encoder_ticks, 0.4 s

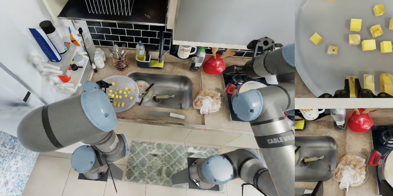R joints -72 -53 -112 -76 81 17, 377 -363 431, 50 1 -87, -1 -100 -2, 88. L joints -63 -89 -149 -20 84 26, 394 321 29, 25 0 -97, 0 -100 0, 12. Camera -99 10 970, 51 3 -86, 7 -100 1
1233,1442,778,1179,2974,2238,88,1327,1036,356,1826,3000,2342,12

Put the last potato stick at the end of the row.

1233,1442,778,1179,2974,2238,88,1328,1041,357,1820,3000,2342,27
